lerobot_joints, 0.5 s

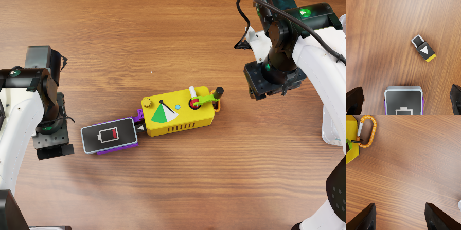R joints 13 103 90 -77 -2 -7, 319 -169 155, -2 3 -100, 32 -94 -4, 45. L joints 0 86 59 -65 -7 -102, 241 270 100, -4 11 -99, 98 22 -2, 80. Camera 19 35 906, 31 -2 -95, -1 -100 1
{"right_j1.pos": 13.3, "right_j2.pos": 103.1, "right_j3.pos": 90.0, "right_j4.pos": -77.3, "right_j5.pos": -1.8, "right_j6.pos": -6.8, "right_grip.pos": 47, "left_j1.pos": -0.4, "left_j2.pos": 86.5, "left_j3.pos": 59.1, "left_j4.pos": -64.6, "left_j5.pos": -7.0, "left_j6.pos": -102.3, "left_grip.pos": 85}

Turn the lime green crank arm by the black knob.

{"right_j1.pos": 10.6, "right_j2.pos": 100.3, "right_j3.pos": 89.1, "right_j4.pos": -78.6, "right_j5.pos": 0.3, "right_j6.pos": -10.0, "right_grip.pos": 47, "left_j1.pos": -0.4, "left_j2.pos": 86.5, "left_j3.pos": 59.1, "left_j4.pos": -64.6, "left_j5.pos": -7.0, "left_j6.pos": -102.3, "left_grip.pos": 85}
